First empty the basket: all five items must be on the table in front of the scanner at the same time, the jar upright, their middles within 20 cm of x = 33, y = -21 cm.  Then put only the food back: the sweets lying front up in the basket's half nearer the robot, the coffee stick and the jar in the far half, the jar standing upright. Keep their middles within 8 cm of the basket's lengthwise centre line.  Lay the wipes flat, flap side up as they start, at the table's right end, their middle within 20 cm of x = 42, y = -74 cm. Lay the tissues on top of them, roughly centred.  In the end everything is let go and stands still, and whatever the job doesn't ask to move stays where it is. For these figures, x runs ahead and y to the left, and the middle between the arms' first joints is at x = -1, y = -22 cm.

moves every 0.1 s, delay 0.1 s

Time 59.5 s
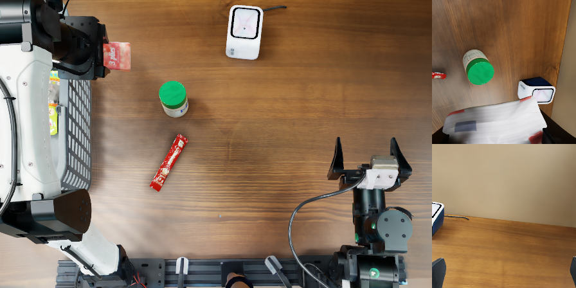C573 R574674307508502600598480492102 L446652335518591537514460591046

L526494497502504499500
L524499499501503499500
L527505500500503499500
L535510500498505499500
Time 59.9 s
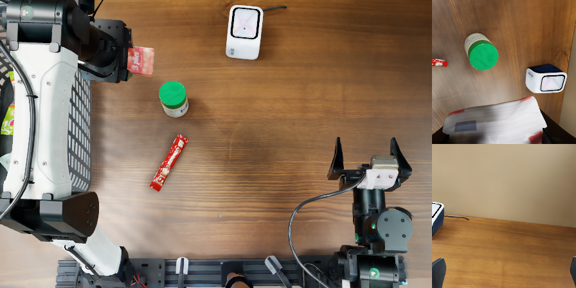C573 R574674307508502600598480492102 L456655334520592533520463591046

L525505500499504499500
L524505500499503499500
L527506501500504499500
L535510500499505499500
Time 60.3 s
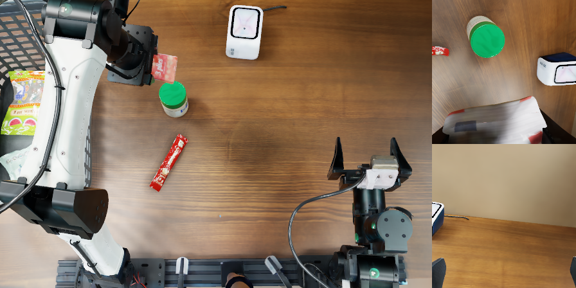C573 R574674307508502600598480492102 L466660334522594527526468591046

L525507500499503499500
L523507499499503498500
L526508500500503498500
L534512499499505498500
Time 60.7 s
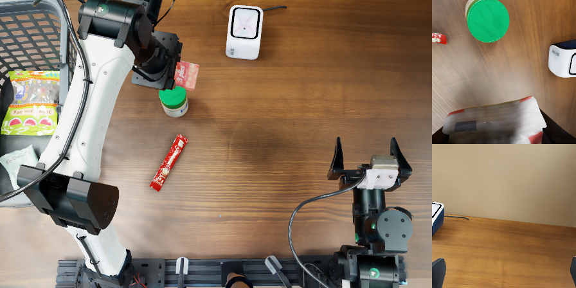C573 R574674307508502600598480492102 L475666334524595521531472591046

L526507498499504498500
L524508498499503498500
L527508499500503497500
L534513498499505497500
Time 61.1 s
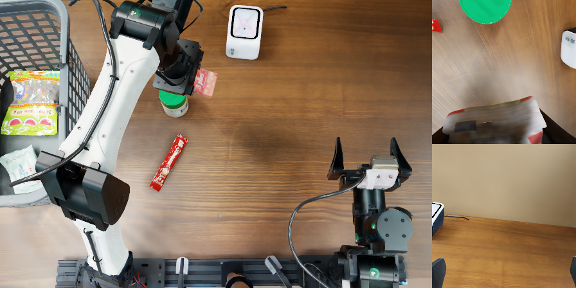C573 R574674307508502600598480492102 L484673334524596516536476590046

L527509497498504497500
L526509497498503497500
L528509497499503496500
L535512496499505496500
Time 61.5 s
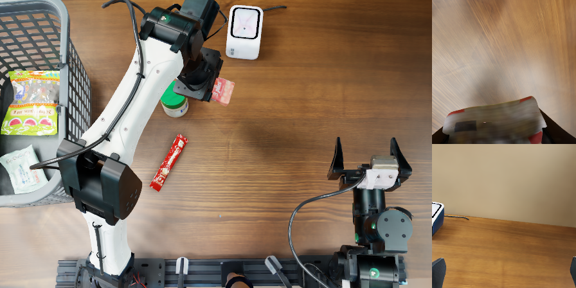C573 R574674307508502600598480492102 L493680333525596511541479589046

L527508495498504496500
L527510496498503496500
L529510497499503495500
L535514495499505495500
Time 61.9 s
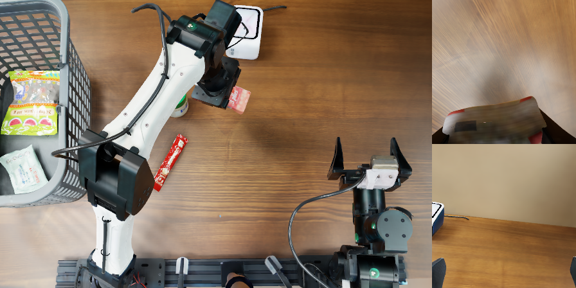C573 R574674307508502600598480492102 L502687332526596506546482587046

L527509494498504496500
L526510495498503496500
L528510497499503495500
L535513496499504495500
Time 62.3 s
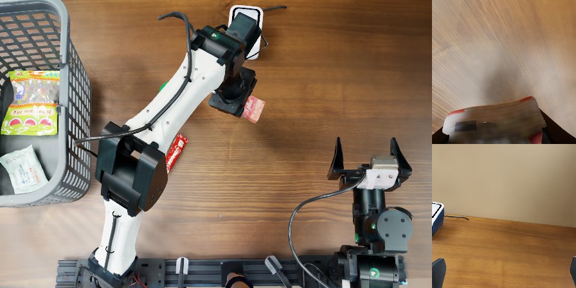C573 R574674307508502600598480492102 L511695330526596502550485585046

L528508495499503495500
L528507496499503495500
L530506498500503494500
L535512497500504494500
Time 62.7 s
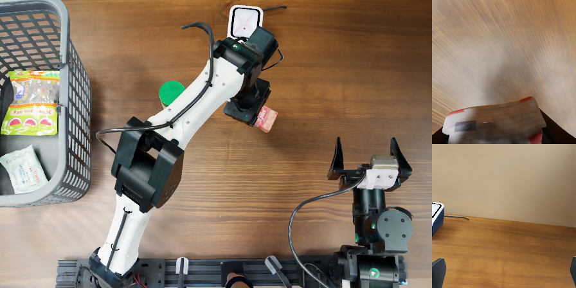C573 R574674307508502600598480492102 L518703327526596497554488583046

L529505499501503494500
L528503499501503493500
L526501503502502493500
L526505502501502493500
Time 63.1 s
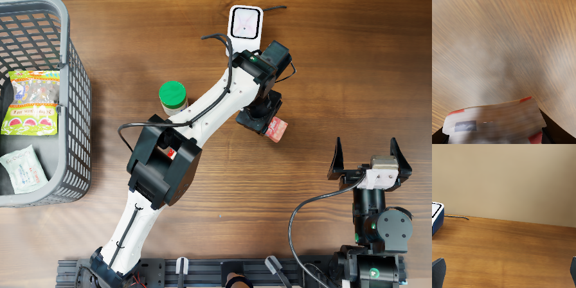C573 R574674307508502600598480492102 L526712324527596493558490581046

L521501501501501494500
L517498503502501494500
L514495504502500494500
L511499503502500495500
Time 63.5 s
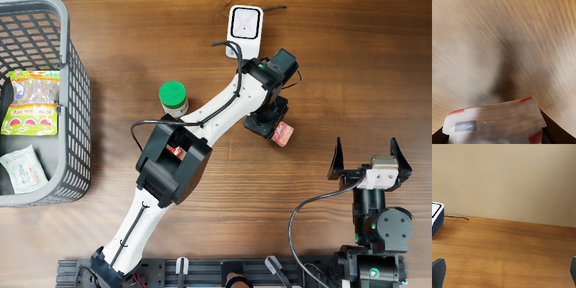C573 R574674307508502600598480492102 L530717324528596493559489580046

L510502500500500496500
L508502498500501497500
L507501499500500497500
L506499500500500496500
